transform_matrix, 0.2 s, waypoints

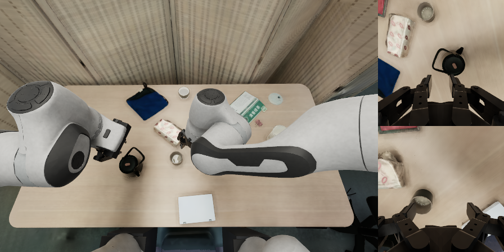R 362 -2 105, -17 14 -97, -65 -76 1, 85. L 350 239 230, 8 -4 -100, -95 30 -9, 30. Camera 169 -3 781, 42 2 -91, 2 -100 -1
right matrix: 0.735 -0.655 -0.175 0.362 -0.639 -0.756 0.142 -0.002 -0.225 0.007 -0.974 0.105; gripper: 0.085
left matrix: -0.304 -0.949 0.081 0.350 -0.952 0.302 -0.043 0.239 0.016 -0.090 -0.996 0.230; gripper: 0.030

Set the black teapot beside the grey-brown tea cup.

right matrix: 0.742 -0.655 -0.144 0.356 -0.643 -0.755 0.123 -0.035 -0.190 0.001 -0.982 0.115
left matrix: -0.371 -0.924 0.094 0.353 -0.928 0.367 -0.056 0.236 0.018 -0.108 -0.994 0.212
